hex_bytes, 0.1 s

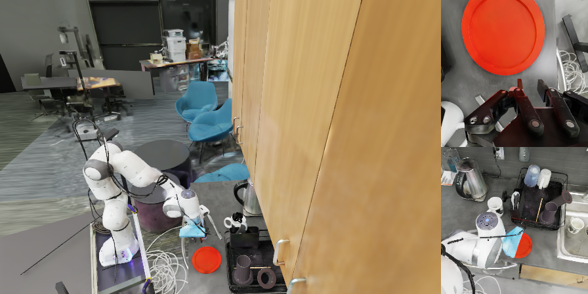R -122 1151 920, 12 99 -1, -99 12 10, 32. Camera 1205, 0 51 86, 100 0 0

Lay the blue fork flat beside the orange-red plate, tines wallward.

77C7E48017D97FF7A3A47
